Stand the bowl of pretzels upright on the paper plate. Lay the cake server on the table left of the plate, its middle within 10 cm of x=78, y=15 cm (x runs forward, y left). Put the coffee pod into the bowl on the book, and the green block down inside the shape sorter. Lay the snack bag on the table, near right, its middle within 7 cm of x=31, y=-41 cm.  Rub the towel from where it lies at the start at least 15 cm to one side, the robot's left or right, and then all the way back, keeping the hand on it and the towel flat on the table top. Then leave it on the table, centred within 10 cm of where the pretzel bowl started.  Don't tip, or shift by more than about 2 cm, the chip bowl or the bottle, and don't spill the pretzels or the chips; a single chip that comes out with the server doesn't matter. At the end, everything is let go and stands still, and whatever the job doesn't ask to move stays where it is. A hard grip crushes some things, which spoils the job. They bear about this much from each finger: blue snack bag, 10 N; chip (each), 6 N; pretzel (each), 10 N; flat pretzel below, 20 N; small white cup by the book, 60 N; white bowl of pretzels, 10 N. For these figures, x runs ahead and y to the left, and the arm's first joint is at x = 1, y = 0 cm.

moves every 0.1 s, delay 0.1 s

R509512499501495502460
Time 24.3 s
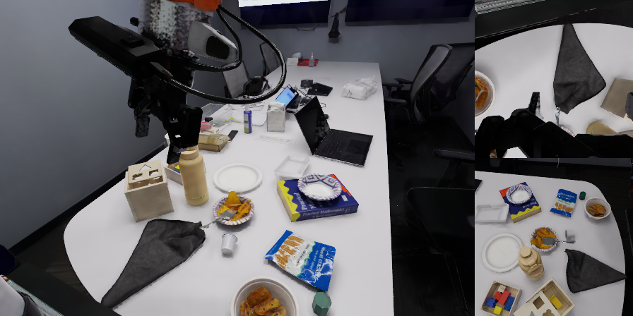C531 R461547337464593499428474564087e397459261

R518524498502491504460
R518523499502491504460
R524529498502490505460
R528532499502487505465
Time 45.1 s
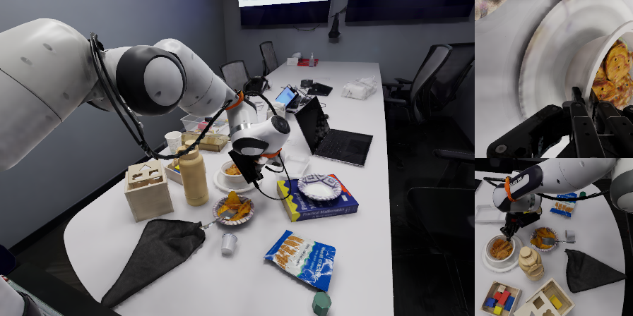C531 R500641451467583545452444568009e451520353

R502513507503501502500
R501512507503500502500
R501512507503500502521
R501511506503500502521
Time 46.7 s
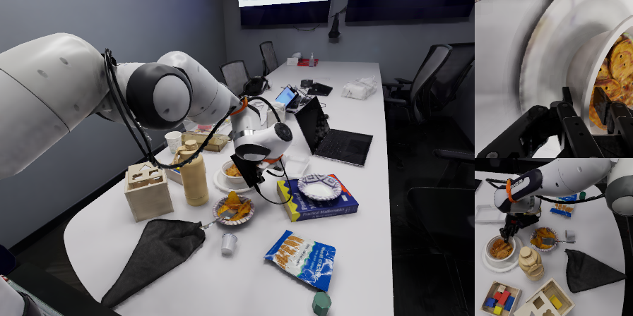C531 R500645453466581548453441566029e453525353

R499499498
R499499498
R499499498
R499499498
R499499498
R499499498
R499499498
R499499498
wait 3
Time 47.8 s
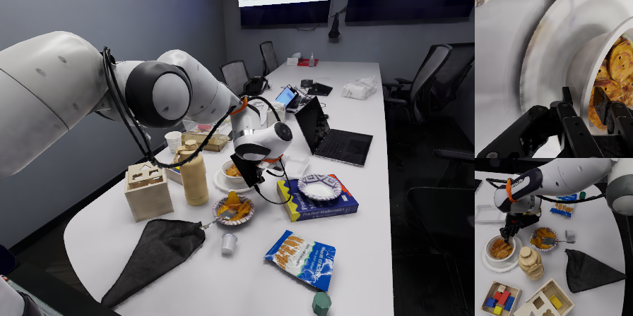C531 R500644453465581548454441566029e453525353

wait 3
R506488493
R512475485
R513462468497504499500
R512454454494507499500
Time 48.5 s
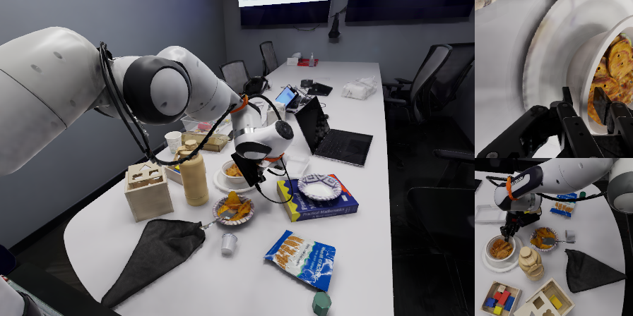C531 R503640450467581548453442567029e453519351

R503459446492511499538
R495467444490514499538
R489476444488516499535
R487486460490513499526
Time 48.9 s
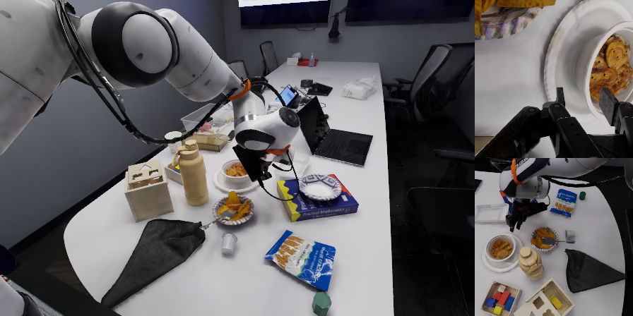C531 R505630435472585544459447575051e450504348

R487489461490513498517
R489490460489514497508
R490490455488516497500
R490490453487517497500
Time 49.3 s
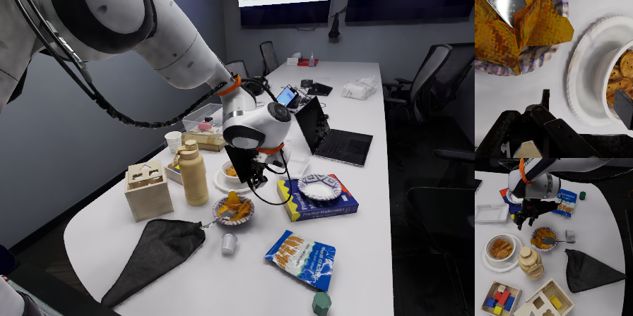C531 R502628425477589540466455583068e445494345

R489490452487517496500
R489490452487517496500
R488493453487516496500
R487495454487516496500
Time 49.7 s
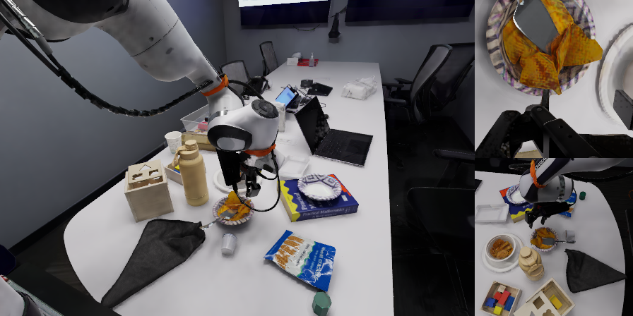C531 R498627410484594532479466592068e438486343

R488497455487516496500
R488499456488516495500
R489501457488516495500
R489502458488516495500
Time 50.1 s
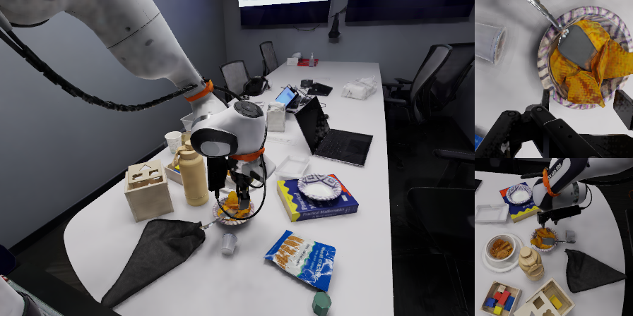C531 R494628395490597521493478597068e432481341

R494499473492512496500
R495499475492511496500
R497499477493511495500
R498499477492511495500
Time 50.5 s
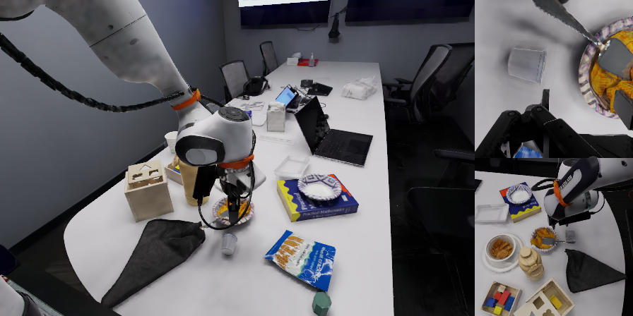C531 R489631382493599512504488599068e428478341

R498499481493510495500
R500497488495508496500
R502496493496507496500
R505495497497506496500
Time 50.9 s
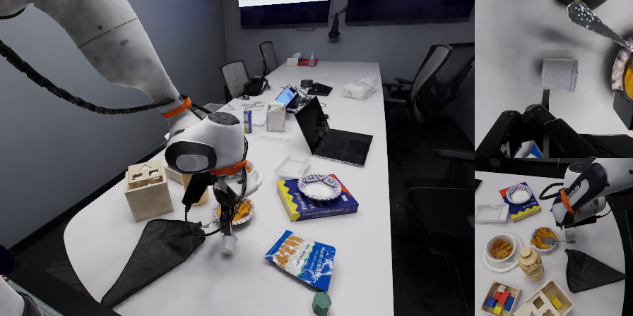C531 R485632373495600505513496599068e425477341

R507495499498505495500
R507495501498504495500
R507495502498504496500
R507495503499504496500
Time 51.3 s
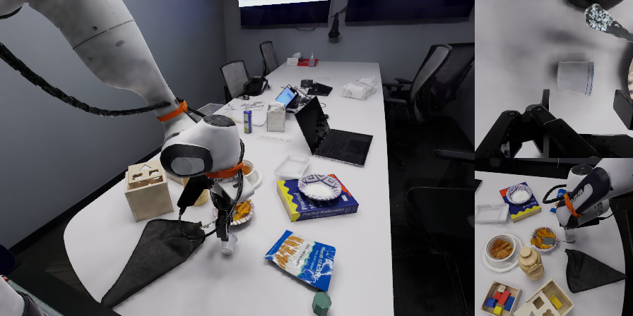C531 R484633369496600501517499599068e424477341

R508495504499504496500
R508495506499503496500
R509494508500502496500
R510493511500501496500
